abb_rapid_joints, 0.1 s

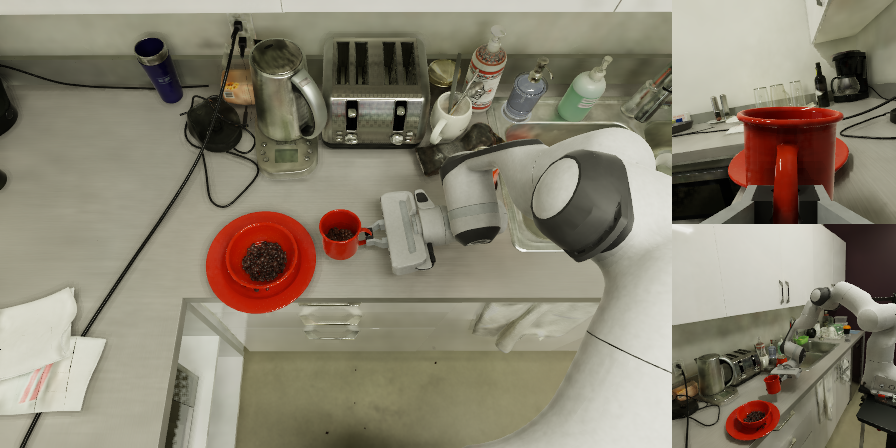R joints -24 61 18 -107 63 107 -106, 495 143 280, -10 99 -13, 98 7 -18, 12. Camera 90 212 1141, 45 1 -89, 0 -100 -1
MoveAbsJ [-24.1,61.1,18.3,-106.8,63.3,107.0,-106.0], vmax, fine, tool0;
g_MoveTo 12.0;

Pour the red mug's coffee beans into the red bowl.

MoveAbsJ [-23.6,56.5,19.9,-113.6,67.3,110.2,-102.6], vmax, fine, tool0;
g_MoveTo 0.0;
